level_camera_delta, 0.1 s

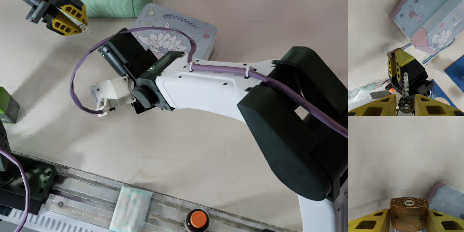R -77 664 384, -22 83 51, -34 -55 76, 29. L -185 569 462, 75 59 -30, 65 -59 48, 14. Camera 701, 0 91 42, 100 0 0

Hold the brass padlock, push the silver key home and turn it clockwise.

R488481505507509530471 L500500500500500500497
